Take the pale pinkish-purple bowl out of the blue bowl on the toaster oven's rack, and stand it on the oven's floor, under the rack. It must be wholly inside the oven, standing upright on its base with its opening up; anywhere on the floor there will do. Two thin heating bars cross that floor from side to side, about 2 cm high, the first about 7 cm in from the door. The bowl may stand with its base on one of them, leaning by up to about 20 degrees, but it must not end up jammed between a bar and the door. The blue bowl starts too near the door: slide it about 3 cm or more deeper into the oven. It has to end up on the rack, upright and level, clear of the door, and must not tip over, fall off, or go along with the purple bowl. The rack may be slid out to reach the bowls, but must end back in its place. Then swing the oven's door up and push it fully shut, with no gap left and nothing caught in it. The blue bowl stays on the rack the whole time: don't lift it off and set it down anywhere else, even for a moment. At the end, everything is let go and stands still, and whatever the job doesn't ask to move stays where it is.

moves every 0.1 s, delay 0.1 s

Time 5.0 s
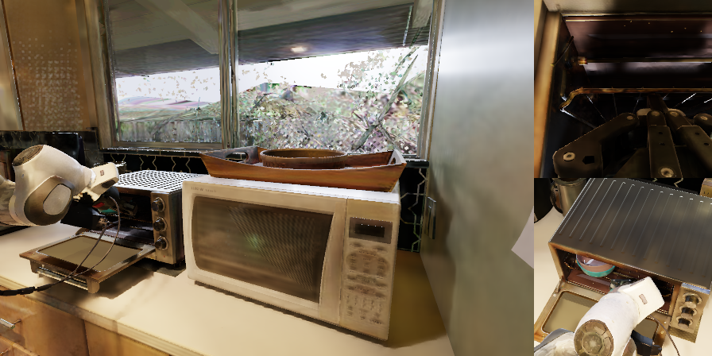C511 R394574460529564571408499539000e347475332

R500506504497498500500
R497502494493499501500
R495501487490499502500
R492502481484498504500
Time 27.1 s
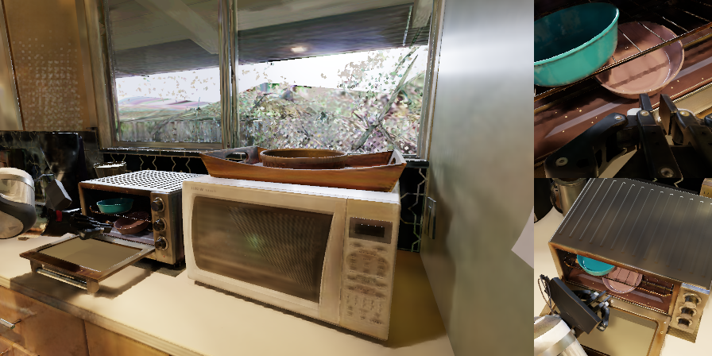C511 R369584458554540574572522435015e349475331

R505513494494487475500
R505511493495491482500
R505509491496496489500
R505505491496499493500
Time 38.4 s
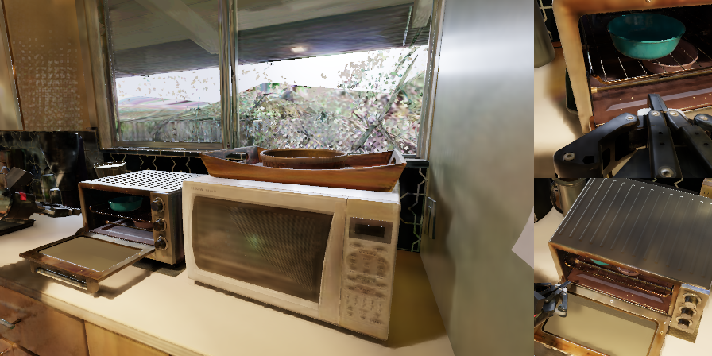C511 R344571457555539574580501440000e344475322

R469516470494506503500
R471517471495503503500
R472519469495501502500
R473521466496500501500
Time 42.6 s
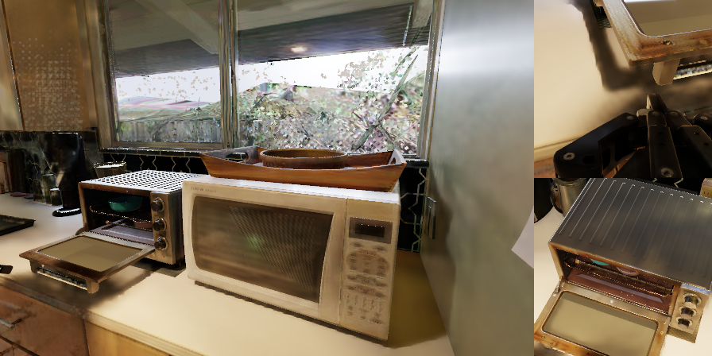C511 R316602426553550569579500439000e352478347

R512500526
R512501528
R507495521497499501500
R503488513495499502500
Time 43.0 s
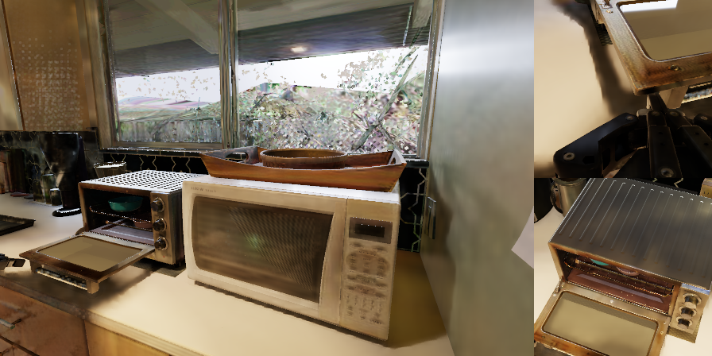C511 R320601433554548569579501438000e352478346

R500476509495499502500
R501463506497499501500
R503445508498498500500
R505432511499498500500
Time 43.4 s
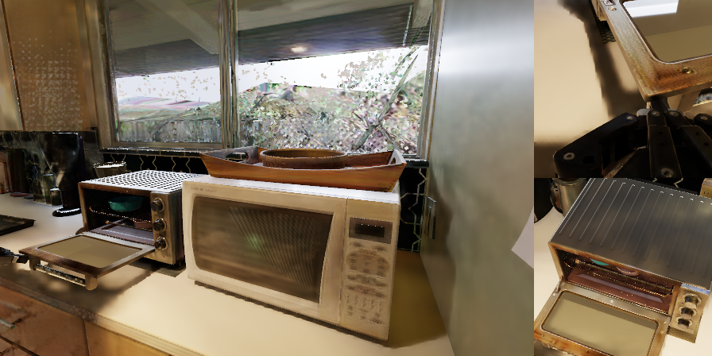C511 R319597435552556564578500438000e349476336

R509424518500498501500
R512421523500497502500
R514428530498497503500
R516437534496498504500
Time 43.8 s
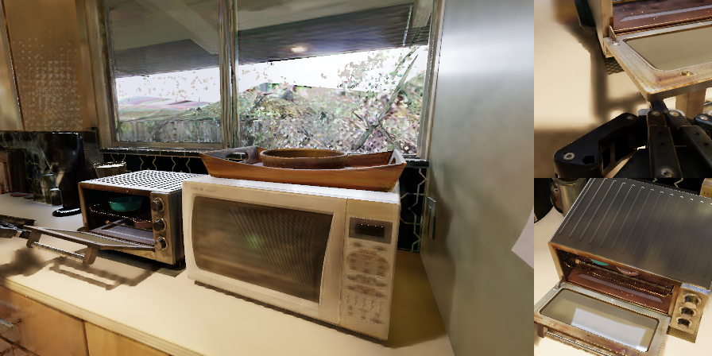C511 R321579440551558564578500438000e343475317

R517449539494498504500
R518458544493498505500
R517469545492498505500
R514480544492498505500
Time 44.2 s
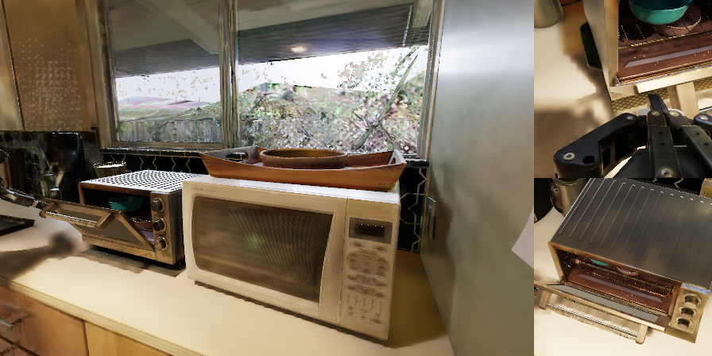C511 R327561451549561562578500438000e345475313

R510490541492498506500
R505500529493498505500
R504505526494498505500
R503506523494498504500
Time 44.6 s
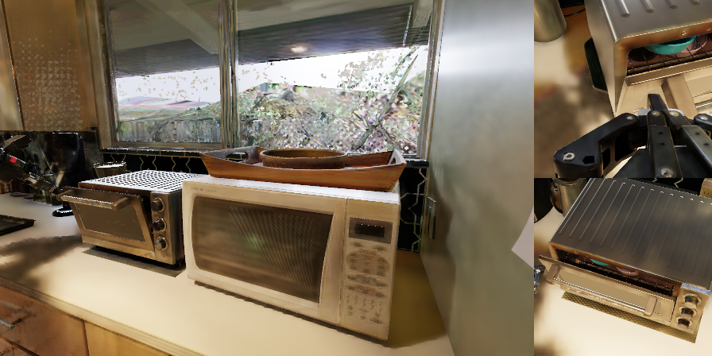C511 R332554462547565560579500438000e348474320

R503505522494498504500
R502505518495498503500
R502506516495499503500
R502507514496499503500
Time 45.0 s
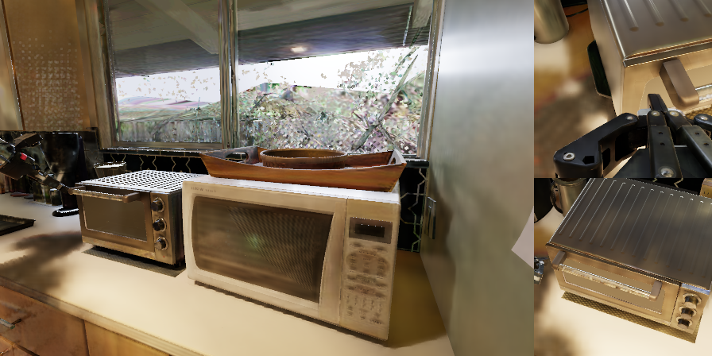C511 R333554466546566559579500439000e349474324

R502506514496499503500
R503506513496499502500
R503505513496499502500
R504505513496499502500
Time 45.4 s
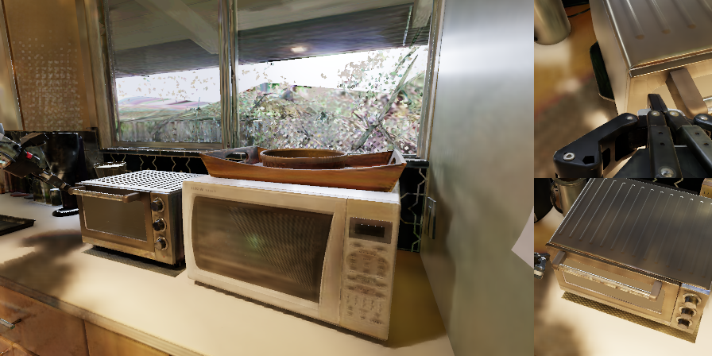C511 R334553469545568559579501439000e350474327

R503506511496499502500
R503506508496499501500
R501507506496499501500
R501507504496499501500
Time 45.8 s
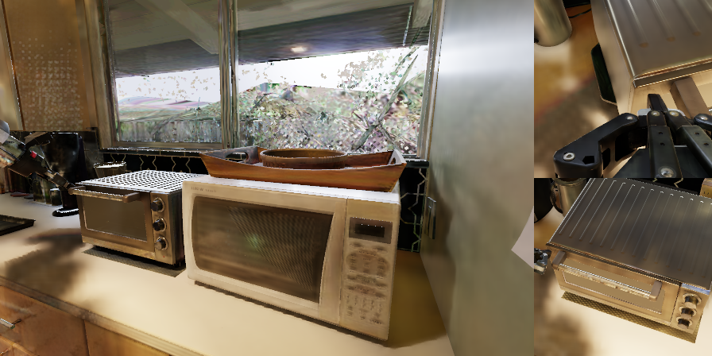C511 R334553471544568558579501439000e351474329

R501506503497499501500
R501506503497500501500
R501505502497500501500
R500504502
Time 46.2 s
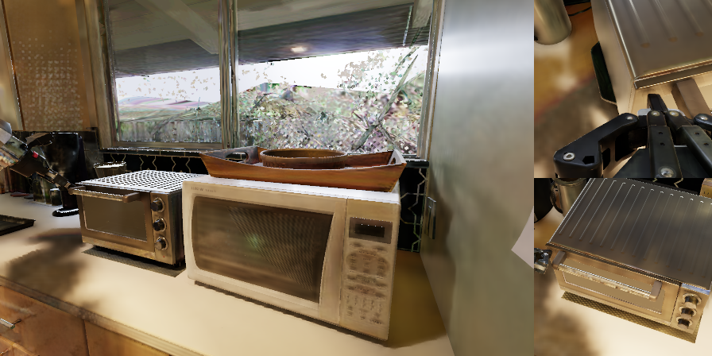C511 R335554472544569557579500439000e351474330

R500502502
R501501502
hold
hold
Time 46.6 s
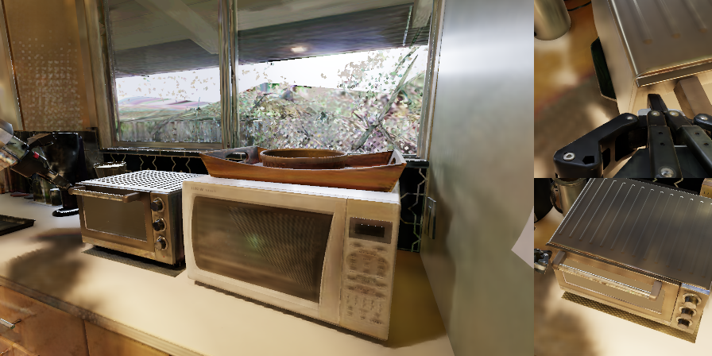C511 R334555472543571556579500439000e352474331

hold
hold
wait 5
R489484490500500500530
R478468479500500500530
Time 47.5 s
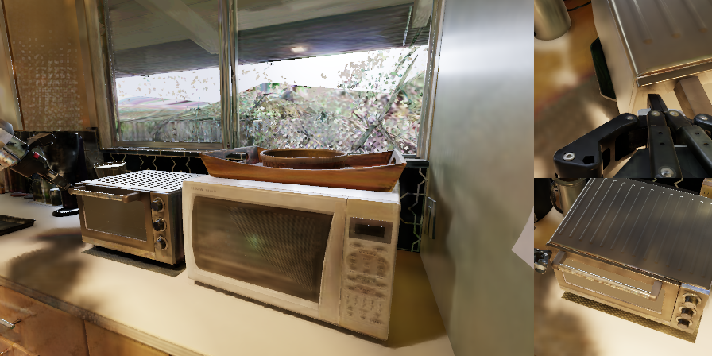C511 R334555472543571556579500439001e351474330

R467453468501500500528
R460443457502500498518
R469455460502500497509
R482472468502500497500
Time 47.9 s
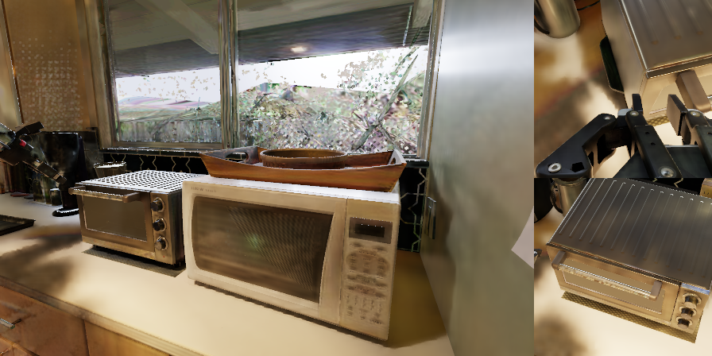C511 R326544467542572556580501440030e350474326

R495488478
R501498485
R502502487
R502502488
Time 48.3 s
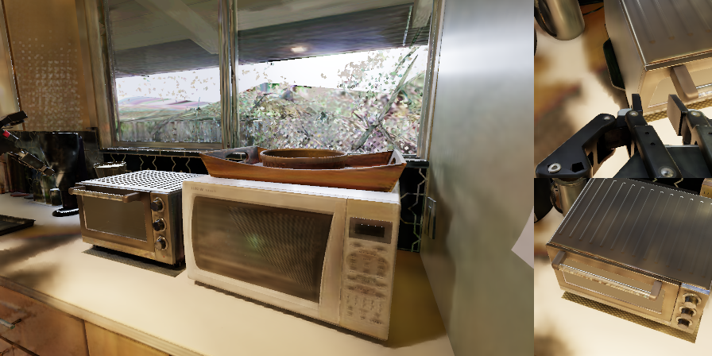C511 R323539464542571556580500440030e348474320

R501500488
R501498490
R500497492
R501497495
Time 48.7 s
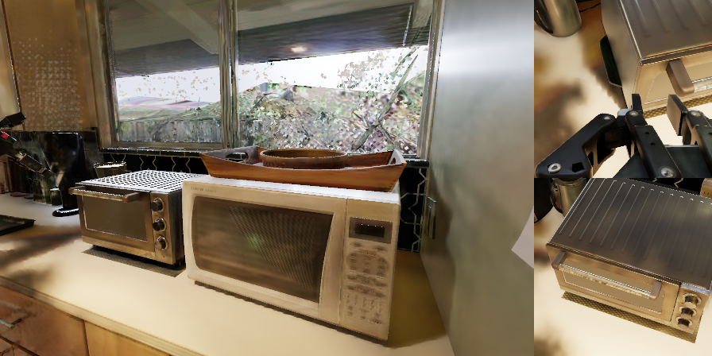C511 R323539462543571556580500440030e348474319

R501499498
hold
R500502502
R499502503
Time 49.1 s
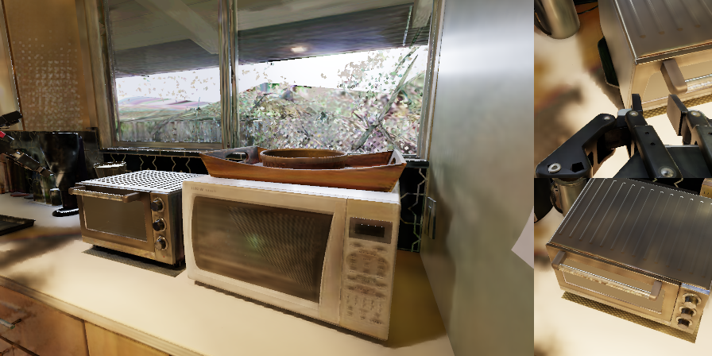C511 R323538460544570557579499439030e347474317

R498501503
R497501503
R497501503
R497501503
R497501503
R497501503
R498500503
R498499503
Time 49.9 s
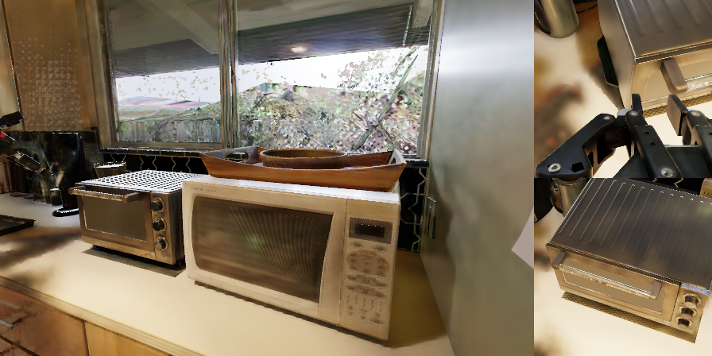C511 R323539460544570556579499439030e347474317

R498499503
R499499502
hold
hold
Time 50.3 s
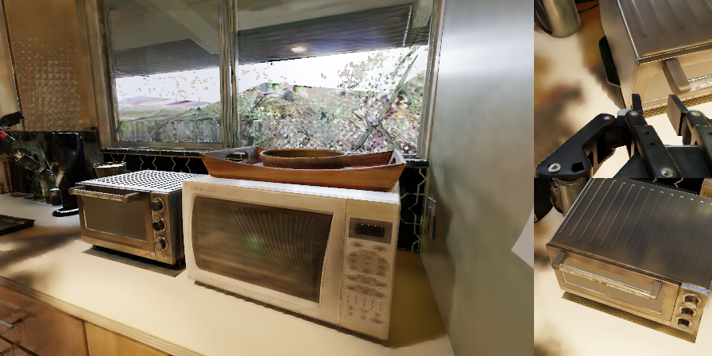C511 R323539461543571556580500439030e348474318

hold
hold
hold
hold
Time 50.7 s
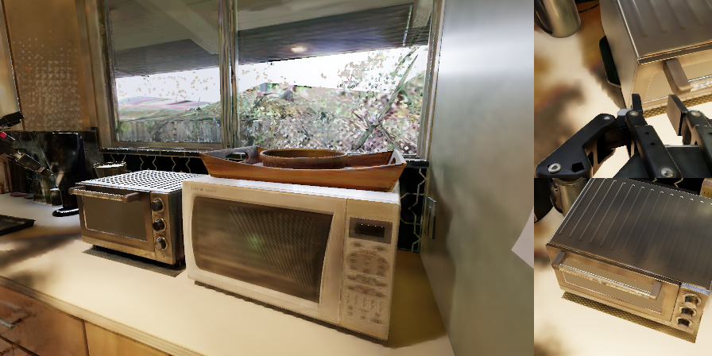C511 R323539461543571556580500439030e348474318

hold
hold
hold
hold
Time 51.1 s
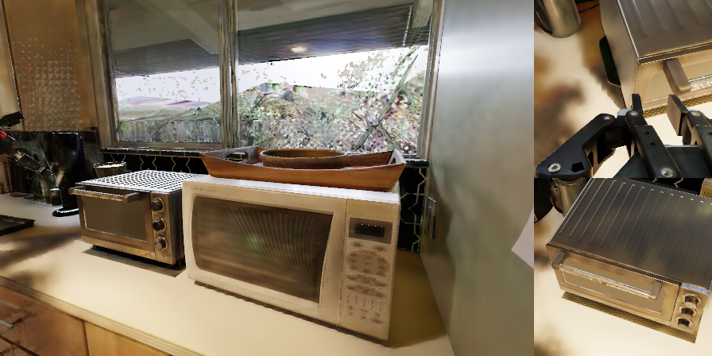C511 R323539461543571556580500439030e348474318

hold
hold
hold
hold
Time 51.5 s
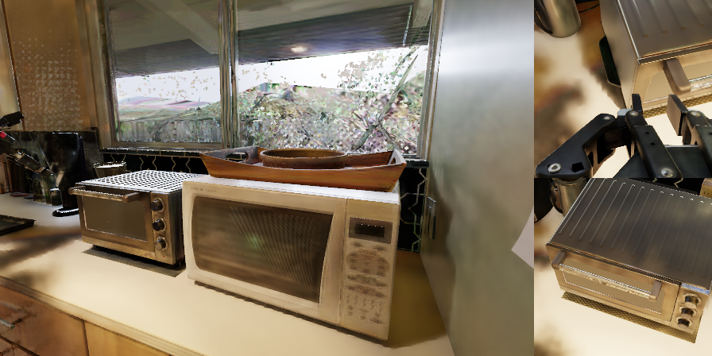C511 R323539461543571556580500440030e348474318

done
